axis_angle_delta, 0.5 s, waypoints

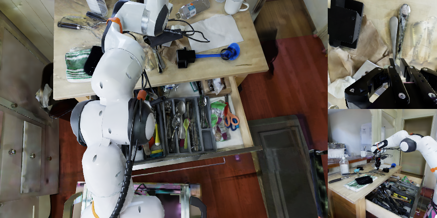R 718 -87 66, 0 0 -100, -33 94 0, 18. Camera 123 -124 933, 31 0 -95, 2 -100 0

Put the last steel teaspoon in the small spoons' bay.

position: -0.1 0.3 -4.6; rotation: -0.07 -0.07 0.99 1.6; gripper: 1.8
